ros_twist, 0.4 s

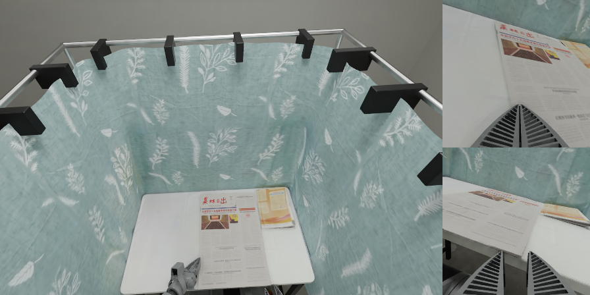R 226 -183 14, 93 19 -31, 26 -94 22, 35. L 384 166 19, 73 -42 -54, -26 -90 36, 0. Camera -44 45 1291, 70 -3 -71, -6 -100 -2

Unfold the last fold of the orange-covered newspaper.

right_twist: {linear: {x: 0.000, y: 0.000, z: 0.000}, angular: {x: 0.00, y: 0.00, z: 0.00}}
right_gripper: {position: 0.036}
left_twist: {linear: {x: 0.000, y: 0.000, z: -0.018}, angular: {x: 0.00, y: 0.00, z: 0.00}}
left_gripper: {position: 0.000}
